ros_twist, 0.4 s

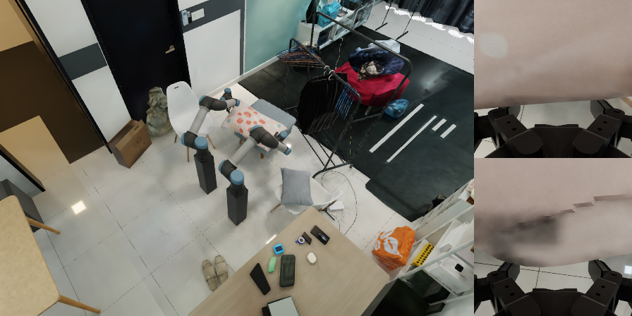R 762 -40 444, 17 32 -93, 96 18 23, 82. L 711 663 464, 4 -15 -99, -97 -25 0, 85. Camera -817 -1176 2728, 39 45 -80, 75 -66 0

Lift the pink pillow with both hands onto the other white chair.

right_twist: {linear: {x: 0.007, y: 0.005, z: -0.013}, angular: {x: 0.00, y: 0.00, z: 0.00}}
right_gripper: {position: 0.082}
left_twist: {linear: {x: 0.010, y: 0.005, z: -0.014}, angular: {x: 0.00, y: 0.00, z: 0.00}}
left_gripper: {position: 0.085}
